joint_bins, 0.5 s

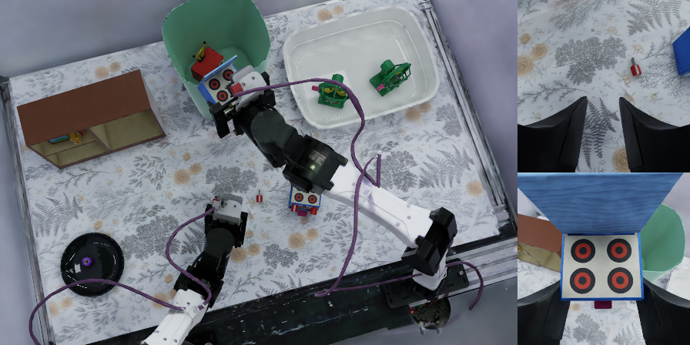R joints 43 108 110 -14 21 7, 458 39 359, 92 34 -21, 34 -94 -2, 72. L joints -42 76 25 21 -11 -6, 280 94 81, 76 -42 -48, -49 -87 0, 38. Camera 57 88 1387, 22 -6 -97, -27 -96 0

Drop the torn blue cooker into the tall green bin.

106 161 159 141 103 123 87 81 183 134 172 67 100 103
